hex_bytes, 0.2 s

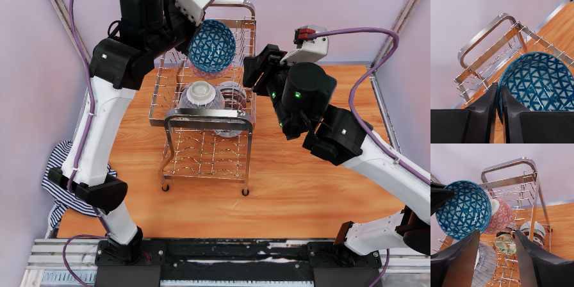R 78 481 483, -19 1 98, 91 39 18, 42. L -54 467 582, 55 25 80, 70 37 -60, 6. Camera 962, -2 86 51, 100 3 0

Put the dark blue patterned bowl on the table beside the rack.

80280580180080080082B8078538317E57F37D0FFF
